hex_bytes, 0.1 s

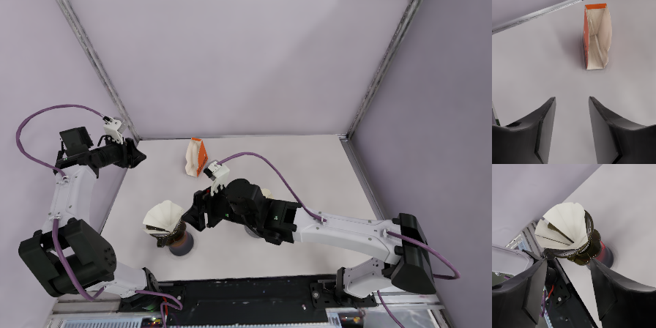R -149 521 277, -89 25 37, 45 47 76, 50. L -388 550 517, 36 43 83, 92 -1 -40, 39. Camera 808, -1 76 65, 100 1 0

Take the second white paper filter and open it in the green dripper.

80B7F87EC8008008004C680080080080080080088E
